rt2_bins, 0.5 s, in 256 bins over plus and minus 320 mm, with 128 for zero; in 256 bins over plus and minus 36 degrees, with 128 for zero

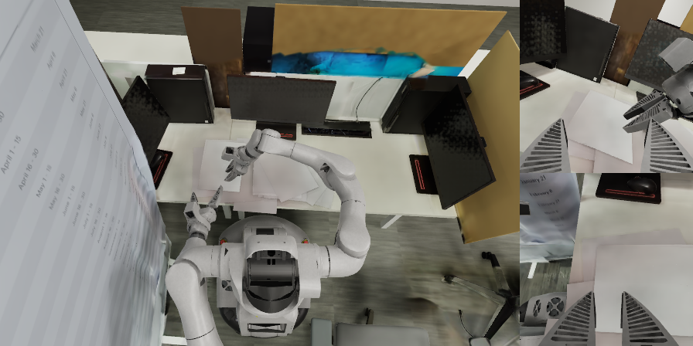R 479 178 112, 3 47 -88, 100 -6 0, 40. L 362 252 179, 94 -2 -35, 10 -94 32, 119. Camera -174 34 1308, 49 -1 -87, 0 -100 1

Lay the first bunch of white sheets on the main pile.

0 109 90 130 128 128 128 46 128 128 128 128 128 128 0
